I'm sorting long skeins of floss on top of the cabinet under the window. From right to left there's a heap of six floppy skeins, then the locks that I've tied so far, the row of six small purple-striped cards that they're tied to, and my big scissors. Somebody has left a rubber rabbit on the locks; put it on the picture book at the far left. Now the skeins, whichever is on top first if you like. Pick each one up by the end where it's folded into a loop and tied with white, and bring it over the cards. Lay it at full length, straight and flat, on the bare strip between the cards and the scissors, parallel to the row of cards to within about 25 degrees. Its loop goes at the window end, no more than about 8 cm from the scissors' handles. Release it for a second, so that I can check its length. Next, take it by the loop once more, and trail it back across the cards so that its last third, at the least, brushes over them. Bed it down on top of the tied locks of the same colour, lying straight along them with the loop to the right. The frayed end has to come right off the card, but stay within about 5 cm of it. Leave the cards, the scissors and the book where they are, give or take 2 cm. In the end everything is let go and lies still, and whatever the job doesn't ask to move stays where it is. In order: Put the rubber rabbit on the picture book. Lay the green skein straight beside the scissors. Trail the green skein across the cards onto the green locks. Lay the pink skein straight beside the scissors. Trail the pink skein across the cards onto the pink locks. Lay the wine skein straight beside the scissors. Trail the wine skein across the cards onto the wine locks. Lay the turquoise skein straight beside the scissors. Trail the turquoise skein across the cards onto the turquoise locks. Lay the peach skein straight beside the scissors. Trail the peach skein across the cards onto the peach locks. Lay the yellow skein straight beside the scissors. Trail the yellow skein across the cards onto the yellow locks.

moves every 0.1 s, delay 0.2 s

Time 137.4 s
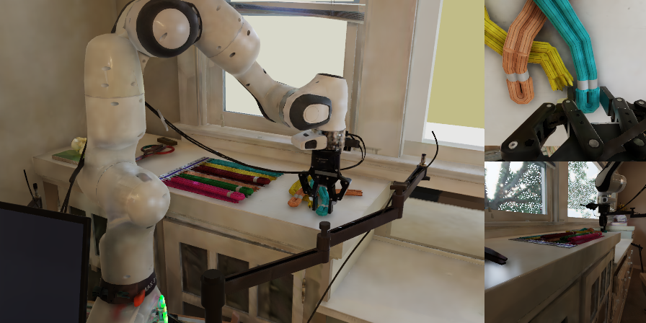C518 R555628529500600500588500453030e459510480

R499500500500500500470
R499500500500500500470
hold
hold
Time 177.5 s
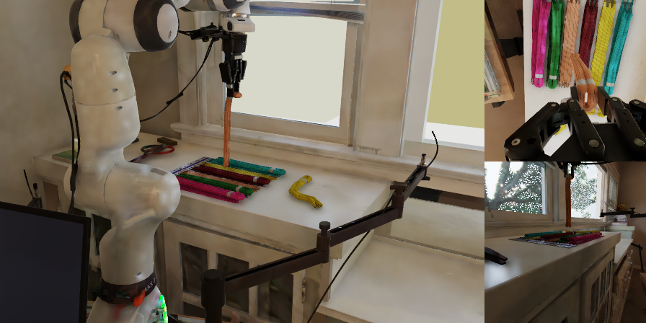C518 R492562586498600498536503593030e444508479

R427505532503459498490
R425505527503458499490
R424505524503457499490
R422505516503457500490
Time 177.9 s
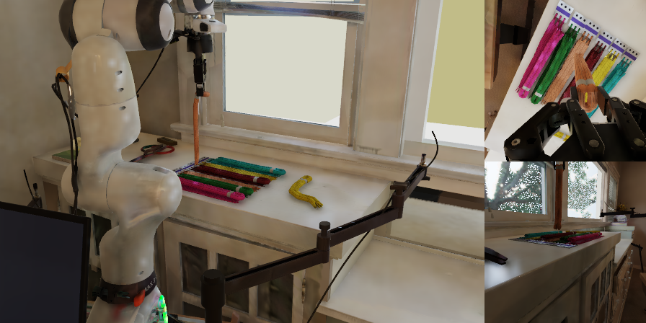C518 R467563595499600498495502600030e441508480

R421505509503457500490
R422505498503458500490
R423505488503458500490
R431513489503459500490
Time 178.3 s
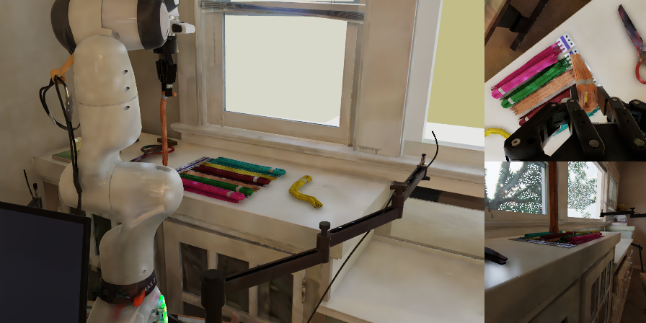C518 R441564598500600497452502588030e438508480

R438522494503461501490
R467532511503472501490
R492540526503482501490
R514544539503491501490
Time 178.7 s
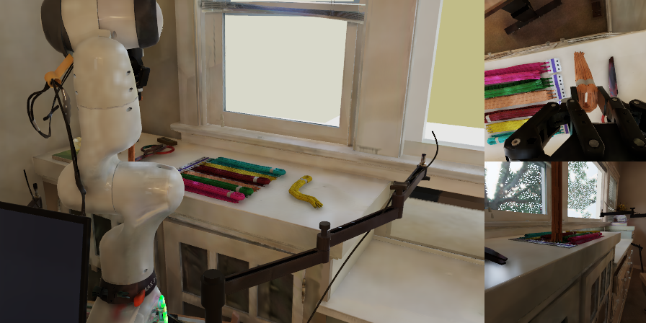C518 R419568593501600497421502561030e436507477

R524547547502496501490
R530550554
R532552558
R533553561
